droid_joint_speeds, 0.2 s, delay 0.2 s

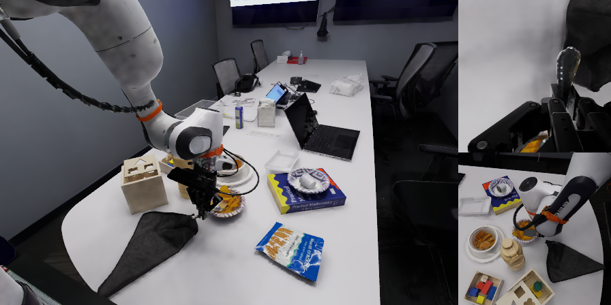R joints -1 33 -8 -129 9 147 -9, 449 -76 72, -26 4 -97, 14 99 1, 12. Camera 22 -399 620, 77 38 -52, 41 -91 -6

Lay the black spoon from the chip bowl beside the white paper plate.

[0.03, -0.20, -0.04, -0.08, -0.07, -0.35, 0.04, 1.00]
